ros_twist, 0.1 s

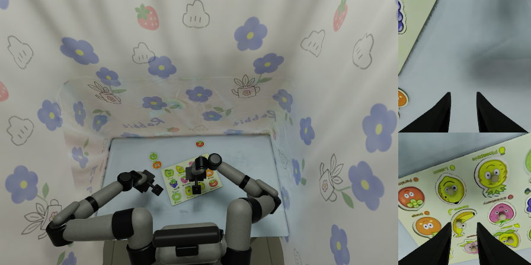R 351 -26 93, -1 0 -100, 1 100 0, 27. L 326 230 97, 0 -2 -100, -80 60 -1, 27. Camera -98 -44 1299, 52 -1 -85, -6 -100 -2

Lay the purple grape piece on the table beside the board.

right_twist: {linear: {x: 0.029, y: 0.212, z: -0.055}, angular: {x: -0.04, y: 0.02, z: 0.02}}
right_gripper: {position: 0.027}
left_twist: {linear: {x: -0.050, y: 0.161, z: 0.014}, angular: {x: -0.04, y: -0.03, z: -0.26}}
left_gripper: {position: 0.027}
